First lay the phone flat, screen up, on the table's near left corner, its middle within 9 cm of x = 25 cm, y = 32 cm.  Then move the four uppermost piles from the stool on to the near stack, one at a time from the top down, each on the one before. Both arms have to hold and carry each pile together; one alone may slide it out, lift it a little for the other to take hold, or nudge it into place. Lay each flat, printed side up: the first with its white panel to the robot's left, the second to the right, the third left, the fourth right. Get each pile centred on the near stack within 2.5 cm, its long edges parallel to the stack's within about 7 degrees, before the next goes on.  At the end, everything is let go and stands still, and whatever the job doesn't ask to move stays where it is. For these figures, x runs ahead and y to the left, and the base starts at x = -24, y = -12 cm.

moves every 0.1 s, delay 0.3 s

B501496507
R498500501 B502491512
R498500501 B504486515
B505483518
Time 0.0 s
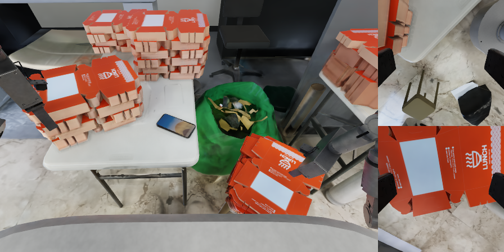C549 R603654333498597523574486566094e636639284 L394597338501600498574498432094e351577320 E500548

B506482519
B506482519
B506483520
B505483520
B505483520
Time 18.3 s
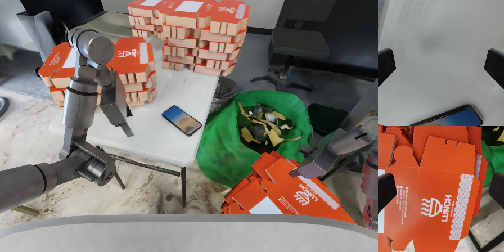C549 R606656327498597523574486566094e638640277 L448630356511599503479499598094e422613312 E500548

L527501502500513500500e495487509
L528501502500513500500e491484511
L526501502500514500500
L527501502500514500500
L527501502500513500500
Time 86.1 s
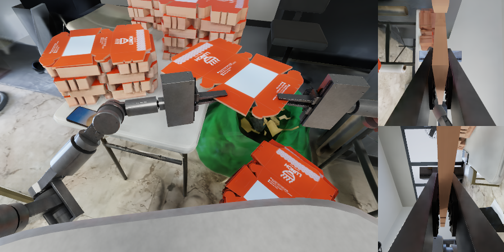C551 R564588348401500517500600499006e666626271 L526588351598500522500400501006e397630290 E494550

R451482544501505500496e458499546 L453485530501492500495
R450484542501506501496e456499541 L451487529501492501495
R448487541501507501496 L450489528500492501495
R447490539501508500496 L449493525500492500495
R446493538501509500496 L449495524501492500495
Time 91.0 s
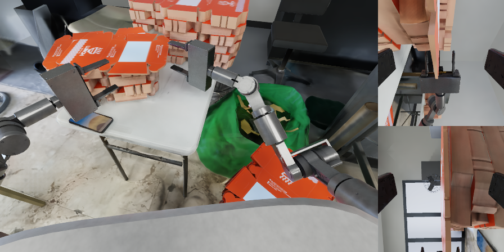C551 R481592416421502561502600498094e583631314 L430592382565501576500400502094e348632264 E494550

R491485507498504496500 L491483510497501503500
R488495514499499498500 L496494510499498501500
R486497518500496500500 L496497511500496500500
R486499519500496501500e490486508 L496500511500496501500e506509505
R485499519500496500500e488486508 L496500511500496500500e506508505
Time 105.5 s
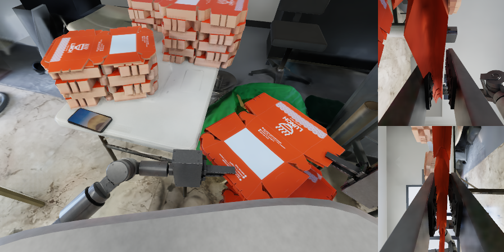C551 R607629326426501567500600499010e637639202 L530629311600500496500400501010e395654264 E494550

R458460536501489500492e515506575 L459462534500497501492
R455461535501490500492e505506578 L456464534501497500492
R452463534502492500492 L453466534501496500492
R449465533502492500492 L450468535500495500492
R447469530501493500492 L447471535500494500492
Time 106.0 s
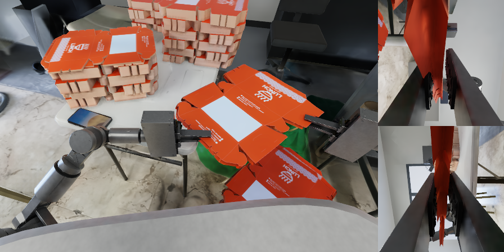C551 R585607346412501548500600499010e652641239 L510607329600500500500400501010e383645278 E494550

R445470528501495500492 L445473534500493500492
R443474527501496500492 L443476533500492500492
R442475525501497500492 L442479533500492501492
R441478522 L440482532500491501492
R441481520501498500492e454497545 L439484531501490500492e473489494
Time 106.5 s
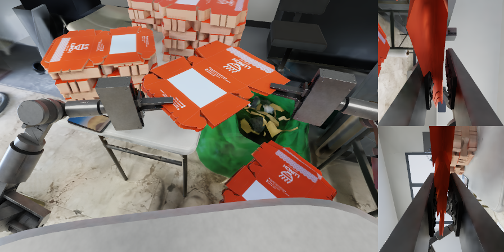C551 R557591364407501537500600499010e644641276 L482591346599500510500400501010e366635284 E494550

R440484518e451497539 L439486530501490500492e476491492
R438485517 L439488529500490500492
R439488516501501501492 L438490528500489500492
R439490514501502500492 L437492527500489500492
R438492512501503500492 L437495527500489500492
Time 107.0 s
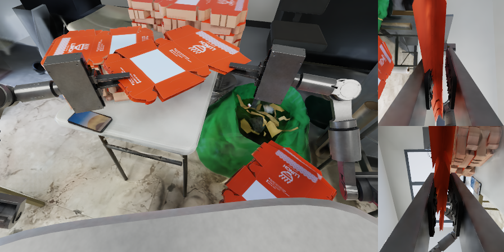C551 R525582376406501535500600499010e623639300 L450582363596500527500400501010e350627282 E494550

R438493512501503501492e447497513 L438496528500488500492
R439496511500503500492e445497508 L438497528500487500492
R439498510500504500492 L438500527500487500492
R439500509501505501492 L438502527500488500492
R439501508501505501492 L439502528500488500492
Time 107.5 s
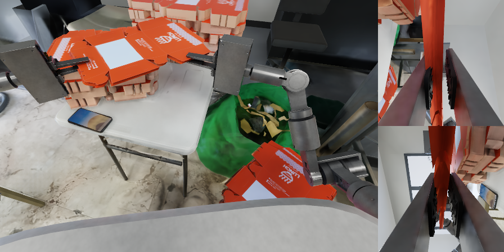C551 R493579384408501540500600499010e598637310 L416579378588500548500400501010e339622276 E494550

R439503508500506500492 L440504529500487500492e497497500
R439504508500507500492e444493488 L440505530500487500492e500497502
R440506507501508500492e445493484 L441508531500488500492
R440509507501508500492 L442509533501488500492
R446509506501508500492 L449509531500489500492
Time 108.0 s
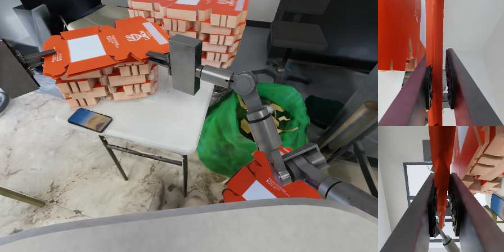C551 R460581390413501549500600499010e570634310 L382581394574501568500400502010e334619274 E494550

R451508505500507500492 L455510529500490500492
R466506503501505500492e476489494 L469506521501493500492
R480503502501503501492e490493500 L482503513501496500492
R492501502 L492500506
R498499500 L498498501
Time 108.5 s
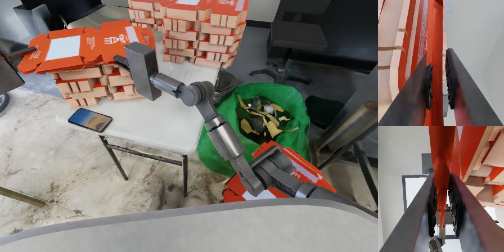C551 R432586394421501561500600498010e546628302 L354587410558502581500400502010e333615277 E494550

hold
hold
R494502499500503500492 L497502506
R489505498500506500492 L493505513
R483508496500508500492 L489509519500499500492
R479512495500509500492e497492508 L488511524
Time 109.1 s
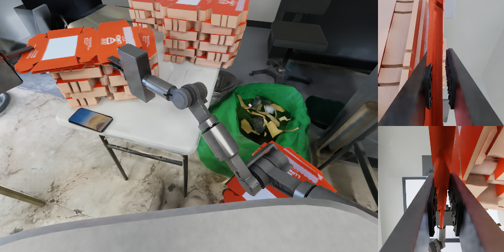C551 R428587394423501563500600499010e543627301 L350588413556501583500400501010e334613279 E494550

R487512498502506499492 L492510516501499500492
R495511500502503499492 L497509507
R497506499 L499506503
hold
hold
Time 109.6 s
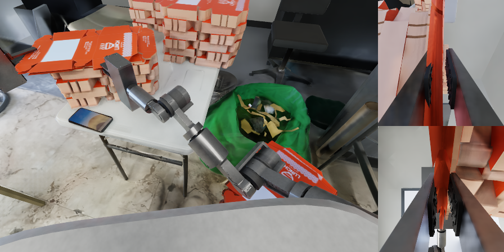C551 R421593393431501573500600499010e538625299 L345594421555501584500400501010e336607286 E494550

hold
R500500500500500500540 L500500500500500500540
R500500500500500500540 L500500500500500500540
R500500500500500501540 L501500499499500499540
R500500500500500501540 L501499499499500499540
R500500500500500500533 L500500500500500499533
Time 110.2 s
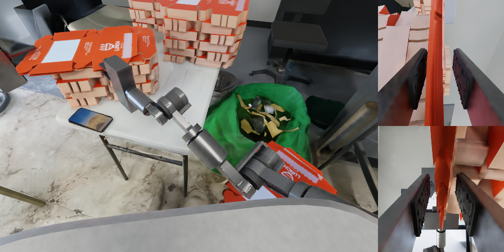C551 R420594393432501573501600499036e538625299 L344594422554501584502400499037e336607287 E494550

R500500500500500500512 L500500500500500500511
hold
hold
hold
hold
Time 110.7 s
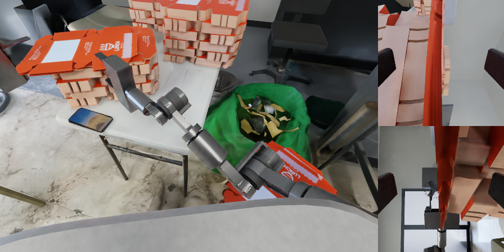C551 R420593392432500573500600500093e538625299 L344594422554500584501400500094e336608287 E494550

R503500497 L496500493
R506499495 L492499487
R510498490 L484498476
R513497486e514510502 L478497467
R513497486e515508506 L477497467
R513496488 L479497470
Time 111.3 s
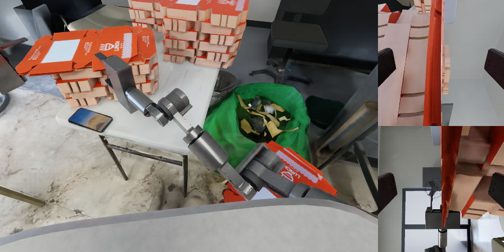C551 R421592390432500573500600500093e539626298 L343594418554501584501400500094e335609284 E494550

R508486495497500496500 L489486485496500502500
R503478501494500494500 L498476498493500505500
R502473504494500495500 L502473504493500506500
R501475505494499494500e494469525 L504475507493500505500
R507485510497499497500e504480522 L511484511497500503500
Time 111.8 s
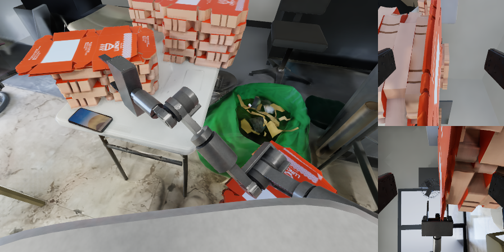C551 R427589385432506573504600496094e544627301 L334589405554505584502400505094e327610274 E494550

R512494515 L517494514
R515500517 L519500515
R515500516 L520501515500499500500
R514500516 L520500514
R514500516500499500500 L520500514
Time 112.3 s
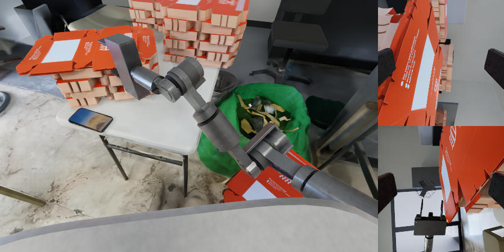C551 R430581389431514571510599490094e544618311 L338580410553514584508401512094e324600278 E494550

R515500516 L520500515
R515500516 L521500515500499500500
R512500513 L518500513
R510500511 L515500510
R506500506 L508500505
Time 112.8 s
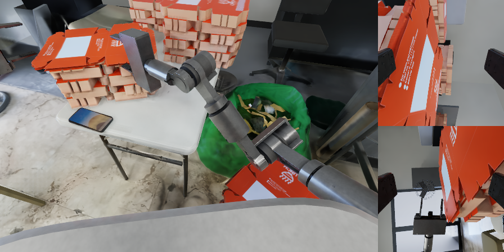C551 R438581398431514571510599490094e550617316 L348580419551514585508401512094e328601283 E494550

R502500502e497502497 L502500501
Re496502496
hold
hold
hold
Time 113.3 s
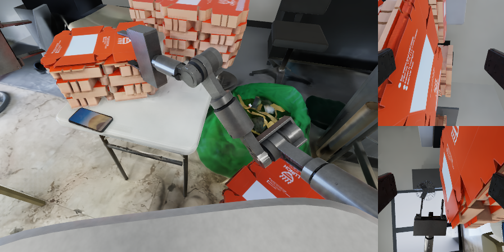C551 R442580402431514571510599490094e553617318 L353580422551514585508401511094e330601286 E494550

R505497495 L497497495500500500460
R509493491 L494494489500500500460
R518485484 L489486480500500500460
R525478478500499500500 L483479472500500500464
R529491484499498500500 L491488469500502500480
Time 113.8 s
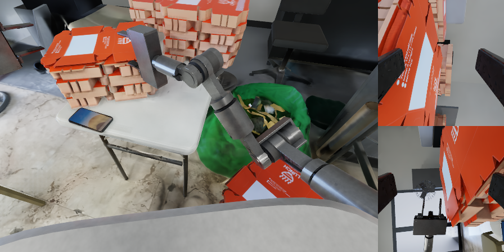C551 R442579400431514571510599490094e554618317 L354579421552514584508401512066e330601285 E494550

R532506493497497500500e518515496 L501500469500504500494
R542520498496496500500e528523493 L511513462501507499500
R550529499495495500500 L519521455501509498500
R556534498494494500500 L524527452501510498500
R558535497495495501500 L528530452502510498500
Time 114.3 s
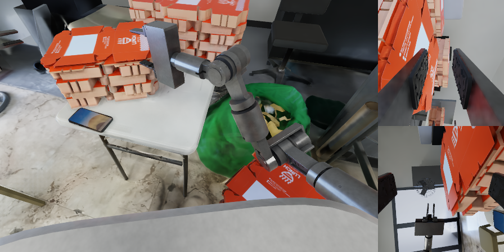C551 R457576392428516567510599488094e562623317 L351574405556513582507401510024e323604274 E494550

R559537496495496500500e546528478 L531532454501509497500
R558537494495496500500e543526475 L533533456501509497500
R557536491496497501500 L537535460502509498500e522537476
R558536490497498500500 L539535462501509498500e526536478
R558536489497499500500 L541536465501508497500
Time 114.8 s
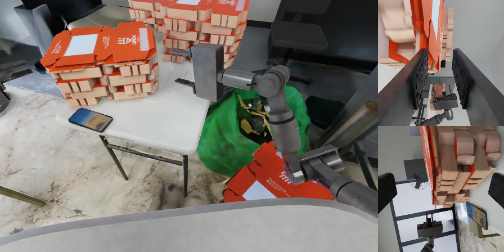C551 R487594390421521558512597480094e588636310 L366588380570508571505400506024e326620258 E494550

R557536487497499500500 L542536467502508497500
R557537485497500500500e540516457 L543536469501508497500
R557536484e536514453 L544536471501507497500
R556535481497502500500 L546537474501506498500
R556535480497502500500 L547537475501506498500
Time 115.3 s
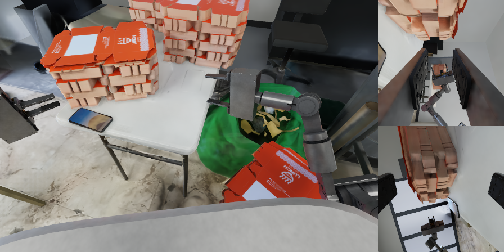C551 R518613384419524554512596476094e614646293 L388607360581503559502400502024e339638246 E494550

R556535479498502499500 L548537477501506498500
R556534477498503499500 L548538479501505497500
R555533476498504499500e525499443 L549537480501505498500e541520485
R555533474498505499500e520496443 L550537481501505498500
R554532472498505498500 L550537483501504498500
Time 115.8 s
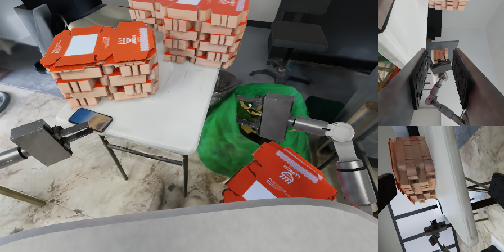C551 R548631373421526555512595472094e634650266 L413627347587498549498400499024e356651235 E494550

R554531472498506498500 L551537484500504499500
R554530471498506498500 L551536486500504499500
R553529469498506498500 L551536487500504499500
R553528468498507497500e501486447 L552536487500503499500
R553527468498508496500e497486450 L553536488500503499500
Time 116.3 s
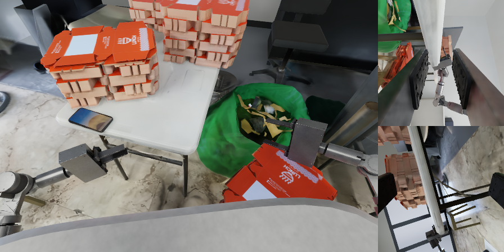C551 R577647359427529562512594469094e646646236 L441647337591495540496400497024e376659229 E494550

R553525467498508496500 L553536489500503500500
R553525466498509496500 L553535490500502500500
R553523466498509496500 L553535491500502500500
R552522465497509496500 L553534492
R552521464497509495500 L554534493499502501500
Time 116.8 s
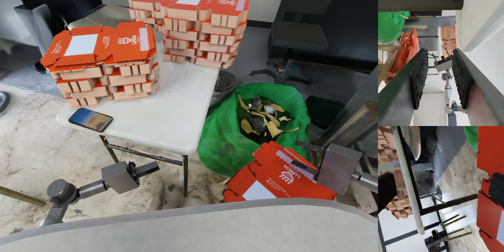C551 R606661342438536570515593466094e647637209 L469667331594494535495400496024e394661227 E494550

R552520463498510494500e483488468 L555534493
R550518465498510494500e481490472 L555533494499501502500e518498513
R547516467497509494500 L555532495498501502500e515497517
R534519475498507495500 L548529496498500502500
R524523482499505497500 L543524497498500502500
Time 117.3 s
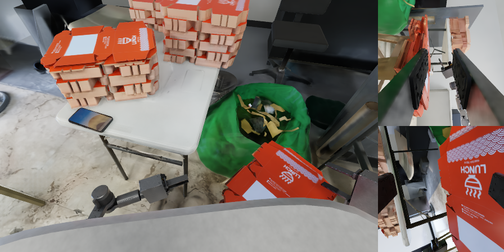C551 R635671324456544578517590460094e642629190 L499687327595496532497400497024e410660231 E494550

R512521491 L530516498e507497514
R503518497 L517509499499500501500e496500511
R501510499 L507505500
R500502500
hold
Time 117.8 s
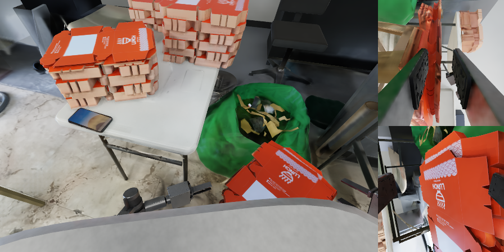C551 R650682314466548581519588456094e636628184 L521699325595500531500400500024e419658239 E494550

hold
R497501503 L501500500
R494502506 L502500501
R496508505 L504501501
R499513501 L505500502e491501507
R496508505 L506499503e490501510
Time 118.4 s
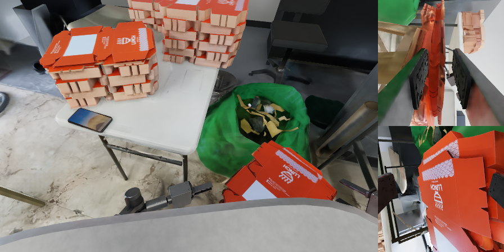C551 R649684315466548581519588456094e635629185 L522700325595501531501400500024e418658241 E494550

R491502511 L507500503
R487500516 L508500503
R484499519 L508501504
R483500520 L509500504e498498512
R483500520 L509499504e496498512
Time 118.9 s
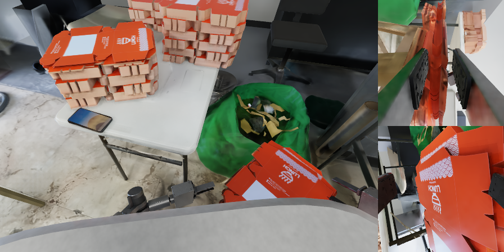C551 R646687319466548581519588456094e634632188 L525701326595501531501400500024e416658244 E494550

R483500520 L509498504
R483500520 L509500503
R483500520 L507500503
R483500520 L506499503e497498509
R483500520e494512515 L504499502e494499509
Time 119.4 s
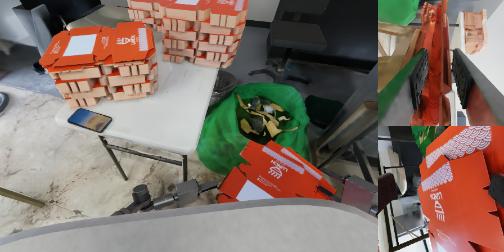C551 R637687330467548581519588456093e633636193 L530701328595501531501400500024e417657249 E494550

R500500500 L500500500
R500500500 L500500500
R497501503
R499499501
hold
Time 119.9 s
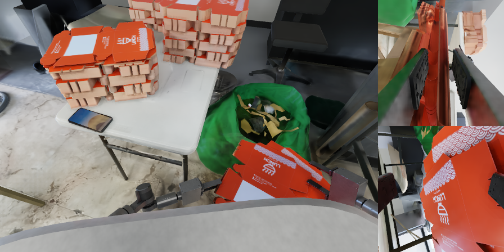C551 R630687336466547581518588456093e632640198 L532700329595501531501400500024e418656252 E494550

hold
R501501500 L496500499500500500515
R502502499 L492500497500500500515
R498501502 L486500494
R494501505 L482499492
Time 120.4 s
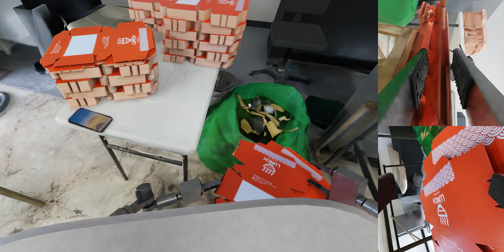C551 R631687337466548581518588456093e632640198 L532700329595501531501400500029e417656252 E494550

R488501509 L485500493e479505493
R483501513 L489500495e482503498
R500500500 L500500500
R500500500 L500500500
R494504504 L497499500
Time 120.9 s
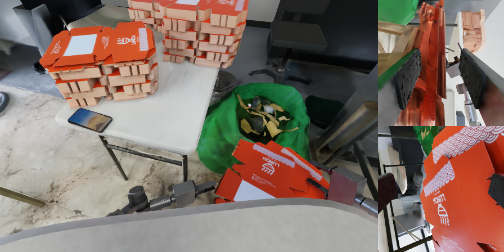C551 R629686338467548581519588456093e632641198 L525699326595501531501400500039e410658248 E494550

R495502502
hold
hold
R503500498502500500500 L502500502
R505499496504500501500 L504500504
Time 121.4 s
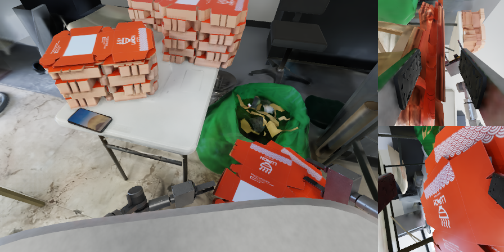C551 R627687340466547581518588456093e631642200 L525699325595501531501400500039e408659248 E494550

R507499495505500503500 L508500507
R509499494506500503500 L511500509
R507500496506500503500 L509499508
R506503497504500502500 L506500505
R503502498 L503500502e498498507
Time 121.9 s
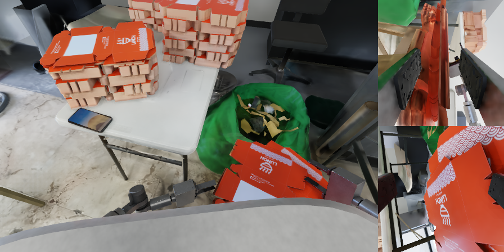C551 R629686338464541584517591462093e629642199 L527700327595501531501400500039e410658250 E494550

Le496499505
R502501500
R502501500
R501502500
R501502500
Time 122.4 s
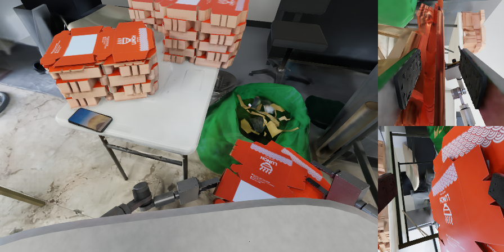C551 R630686337462536586514593467093e626644200 L530699329595500531500400500039e412656254 E494550

R502501500
R502501499
R502500499
R502498499
R506499497
R509501494
R506504496
R503507499
R501504500
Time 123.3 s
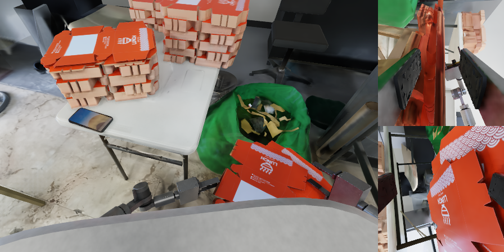C551 R632686336463537586515593466093e626643199 L530699329595500531500400500039e412656254 E494550

hold
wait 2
R497500502
R494500504
R493500505
R492500505
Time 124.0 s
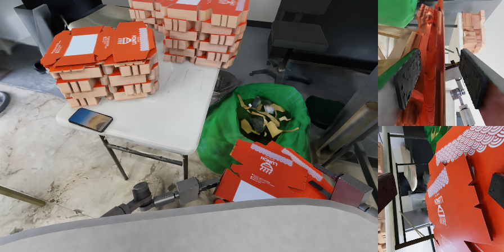C551 R633688335463537585515593466093e626643199 L530699329595500531500400500039e412656254 E494550

R492500505
R493500505
R492500505
R492500505
R492500505
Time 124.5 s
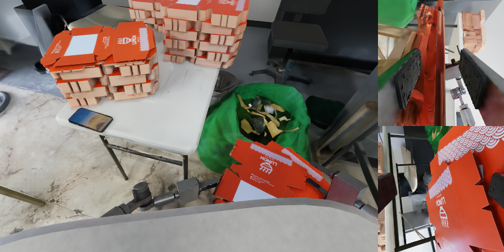C551 R631688337464537586515593466093e625644200 L530699329595500531500400500039e412656254 E494550

R492500505
R492500505
R492500505
R492500505
R492501505
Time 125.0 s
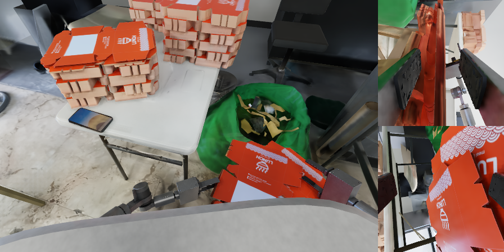C551 R627688340464537586515593466094e623646201 L530699329595500531500400500039e412656254 E494550

R492500505
R492500505
R492500505
R492500505
R495500503
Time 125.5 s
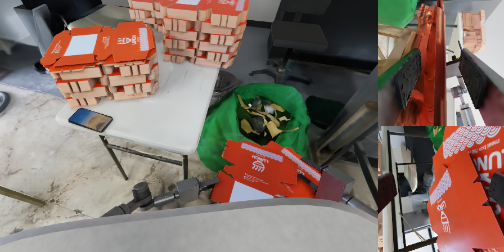C551 R623688343464537586515593466094e622647203 L530699329595500531500400500039e412656254 E494550

R496500502
R495500503
R495500503
R495500503
R495500503
